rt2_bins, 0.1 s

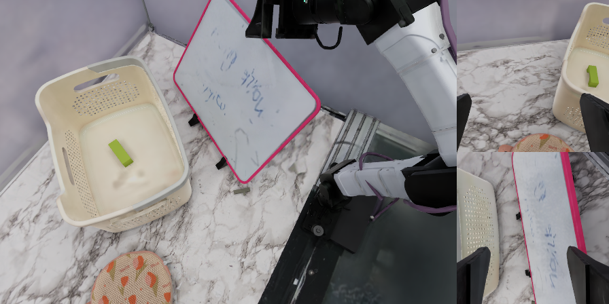R 287 -425 340, 74 -29 -61, -58 -73 -36, 67. L 311 184 381, 96 -28 -6, -27 -96 11, 92. Camera 136 -8 754, 19 -35 -92, -87 -49 1

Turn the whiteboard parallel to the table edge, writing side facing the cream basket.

0 127 124 126 130 124 130 67 128 128 128 128 128 128 0
